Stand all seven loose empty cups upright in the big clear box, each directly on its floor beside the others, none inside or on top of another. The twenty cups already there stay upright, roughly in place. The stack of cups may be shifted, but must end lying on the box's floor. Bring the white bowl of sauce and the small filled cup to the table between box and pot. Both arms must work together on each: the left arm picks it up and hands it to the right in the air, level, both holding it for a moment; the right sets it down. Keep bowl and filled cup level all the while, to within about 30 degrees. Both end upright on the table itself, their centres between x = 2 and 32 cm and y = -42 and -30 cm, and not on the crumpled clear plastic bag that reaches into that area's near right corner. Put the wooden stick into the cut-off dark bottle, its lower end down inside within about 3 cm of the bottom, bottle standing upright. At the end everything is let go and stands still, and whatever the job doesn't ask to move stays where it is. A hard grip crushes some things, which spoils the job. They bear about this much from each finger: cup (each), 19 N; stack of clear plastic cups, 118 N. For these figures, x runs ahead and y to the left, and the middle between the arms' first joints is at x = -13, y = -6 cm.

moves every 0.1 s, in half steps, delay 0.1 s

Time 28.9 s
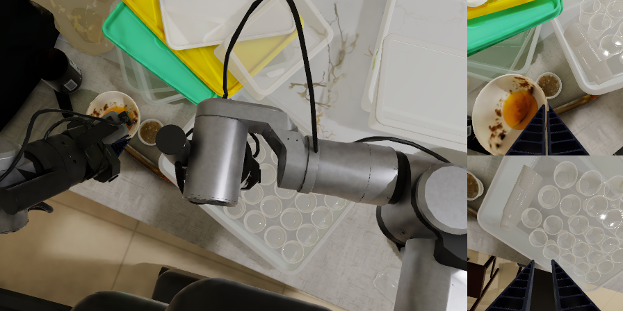C581 R497706271498600505600502505027e559636255 L452718291547579540550513415005e375619243

R569480550507426511500 L607466459501534498496
R565486549506426513500 L611476458501536498496
R567488548502426514500 L612482455499536498496
R570488552501426512500 L611484458501536498496
R557490543501442510500 L611484458501536498496e556604555
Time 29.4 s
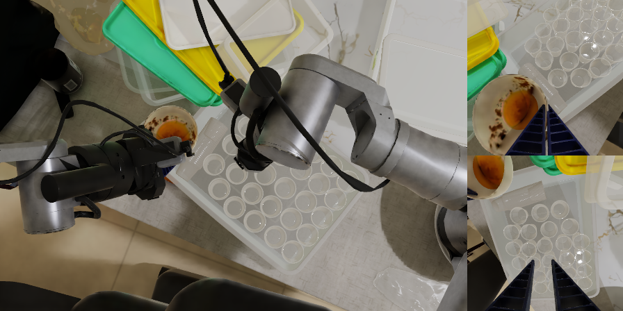C581 R514701284483599503571510570027e575632250 L478712280557579523522512403005e380635250

R544494534498458509500 L609486458500536500496e572596559
R523496517499480504500 L609488460502536499496
R508498506 L609492458502536499496
L590496463500530500496
L571498472500522500496
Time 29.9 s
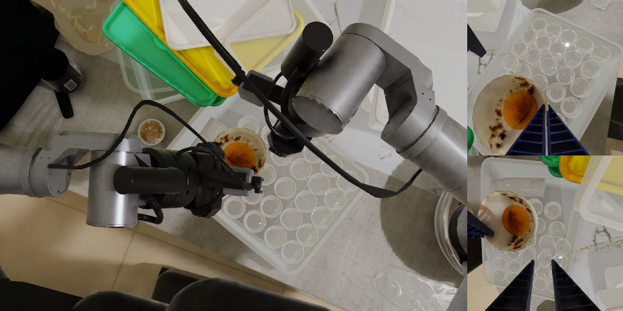C581 R521699289479598497550513586027e579632248 L506709269562578504490512401005e398655264

L534500489502512499496
L510500497
hold
hold
hold
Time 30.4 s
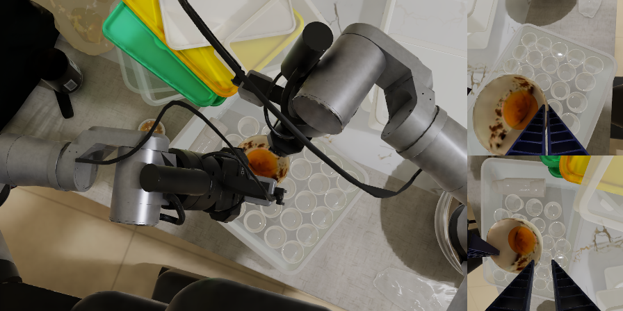C581 R521699289479598498550513586027e579632248 L512709266563578499483513402005e405658269

R497516497
R493530496
R488542493
R486544493
R490536494
R493526498
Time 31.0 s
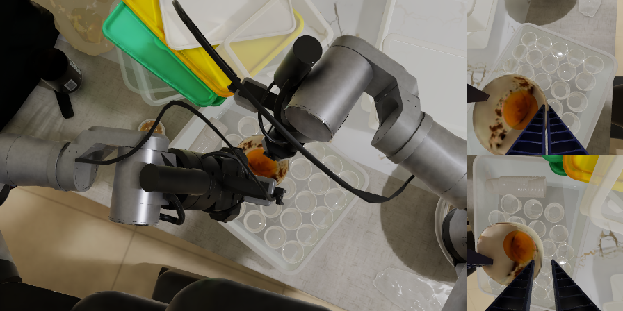C581 R519707288479598498550513586027e578635248 L512709266563578499483513402005e405658269

R496514499498498501474
R498508499498498501474
R498504499500500500487
R500502500500500500494
R500502500500500500494
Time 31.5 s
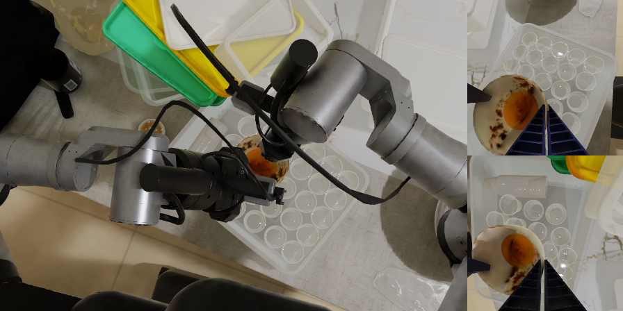C581 R518710288479598497550513586007e577637248 L512709266563578499483513402005e405658269

R499502498500500500494
hold
L500498500500500500522
L500498500500500500522
L490486501500500500516
L479474499
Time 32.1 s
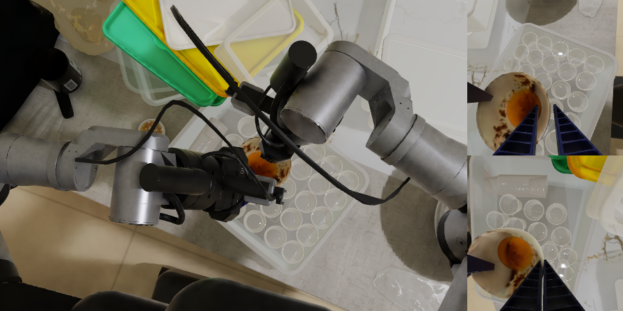C581 R518710288479598497550513586005e577637248 L512709266563578499483513402024e405658269

L461466508500480508500
L448466514502460516500
R527500493500498500497 L453484517501444520500
R554500483 L460504519498434523500
R582502474500496500497 L465514516494432524540
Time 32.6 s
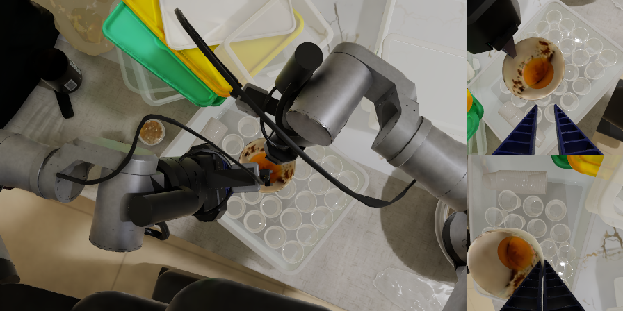C581 R522710287479598497549513586005e581637246 L500704270548586518516512402025e407654271

R596502466498492501497 L466514520492430523540
R606504463498492501497 L465516522487430522527
R604504462500494500497 L465518522485430521507e553472529
R604504462500494500497 L465516522481428515500e532448533
R604502464500494500497e554500430 L462514529483426515500
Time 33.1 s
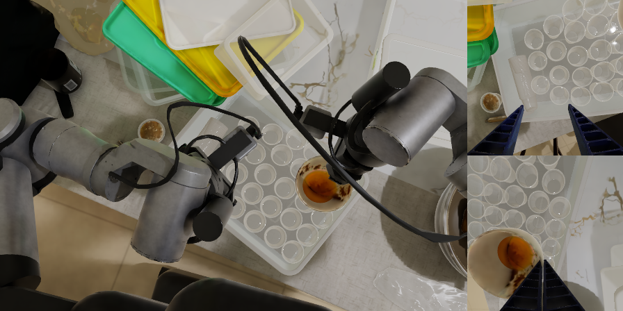C581 R548711278480598495544513589005e597635232 L490708275514595527571510430065e424656277

R607504465501494502497e547502429 L459516525480426512500
R604508464501494502497 L463518523479426508500e491484505
R596532466500496500497 L461518525480424503500e475484500
R585556471500496500497 L461518525480424501500
R564580476 L460518521479424497500
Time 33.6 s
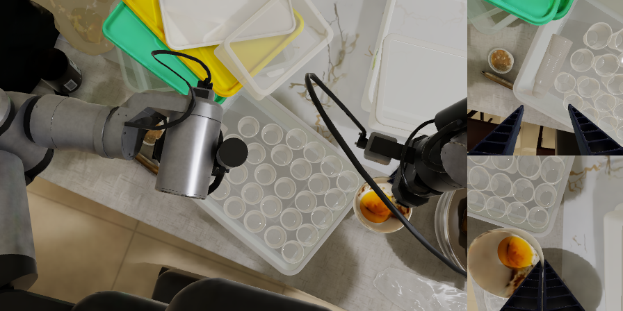C581 R574715270479598495538513592005e608634216 L481712281493599511599508489065e422650280

R545590484 L462520521480424495500
R518570491 L462520521481422493500e442482485
R507546494 L462520521483422490500e435474482
R500522500 L457518526487424489500
R499512498 L460520521488424487500
